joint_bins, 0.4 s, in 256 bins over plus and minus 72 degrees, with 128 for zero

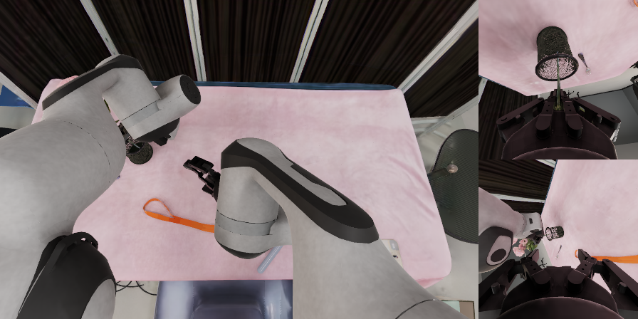R joints -2 9 38 -133 120 159 -89, 487 114 212, 40 72 -57, -38 -44 -82, 84. L joints -9 34 6 -102 53 116 17, 632 377 143, -3 76 -65, -99 9 15, 6. Camera 290 2 829, 38 1 -93, 7 -100 1

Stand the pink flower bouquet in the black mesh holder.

128 128 128 128 128 128 128 254 128 132 128 129 128 131 125 0
